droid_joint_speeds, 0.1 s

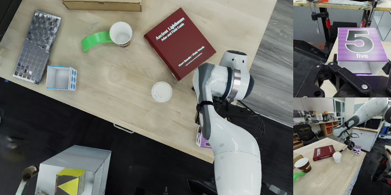R joints 12 64 -12 -61 10 68 -5, 501 44 54, -84 -6 -54, -7 100 0, 81. Camera 552 320 1026, 4 1 -100, 21 -98 0

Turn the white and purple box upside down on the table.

[0.00, -0.01, 0.00, -0.02, 0.00, -0.01, -0.01, 0.07]
